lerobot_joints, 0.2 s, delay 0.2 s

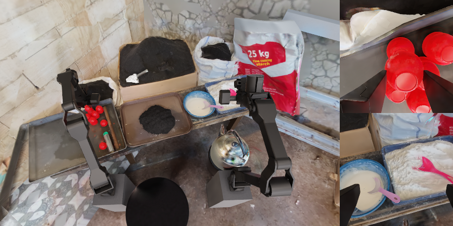R joints 1 69 74 -45 0 1, 348 -304 281, 77 1 -64, 1 -100 -1, 86. L joints 21 138 132 -83 0 20, 440 478 80, 2 1 -100, 1 -100 -1, 34. Camera -169 16 948, 53 -2 -85, -3 -100 0
{"right_j1.pos": 1.0, "right_j2.pos": 68.8, "right_j3.pos": 74.0, "right_j4.pos": -45.0, "right_j5.pos": 0.1, "right_j6.pos": 0.9, "right_grip.pos": 100, "left_j1.pos": 20.6, "left_j2.pos": 137.8, "left_j3.pos": 132.3, "left_j4.pos": -82.8, "left_j5.pos": -0.3, "left_j6.pos": 20.2, "left_grip.pos": 39}

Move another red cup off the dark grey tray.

{"right_j1.pos": 1.0, "right_j2.pos": 68.8, "right_j3.pos": 74.0, "right_j4.pos": -45.0, "right_j5.pos": 0.1, "right_j6.pos": 0.9, "right_grip.pos": 100, "left_j1.pos": 20.6, "left_j2.pos": 137.5, "left_j3.pos": 129.8, "left_j4.pos": -79.7, "left_j5.pos": -0.3, "left_j6.pos": 20.1, "left_grip.pos": 36}
